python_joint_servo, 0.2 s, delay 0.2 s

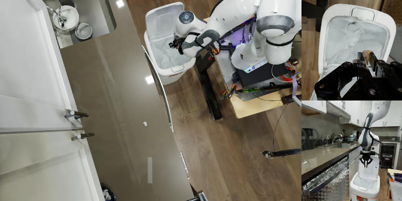R joints -5 14 -20 -152 22 164 32, 356 -202 -136, -1 3 -100, 98 20 0, 19. Camera 668 222 1149, -4 -11 -99, -95 30 0
arm.servo_j([-0.093, 0.244, -0.351, -2.657, 0.387, 2.854, 0.566])
arm.gripper.move(0.019)

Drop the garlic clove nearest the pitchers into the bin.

arm.servo_j([-0.239, 0.393, -0.227, -2.585, 0.509, 2.950, 0.406])
arm.gripper.move(0.000)
